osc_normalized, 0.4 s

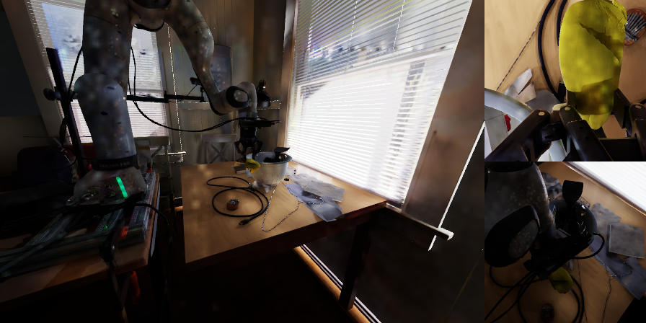R 505 -32 181, -5 -19 -98, -98 19 1, 39. Camera 171 -675 387, 40 87 -28, 91 -42 0

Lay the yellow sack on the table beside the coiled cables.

[-0.277, -0.069, -0.534, 0.014, -0.008, 0.470, 1.00]
